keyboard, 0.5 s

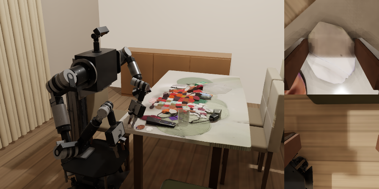R -128 821 1265, 20 98 -5, -35 2 -94, 74. L -80 819 1622, -35 91 -20, -50 0 86, 46. Camera 839, 0 34 94, 100 0 0

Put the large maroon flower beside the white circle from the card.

L> z17
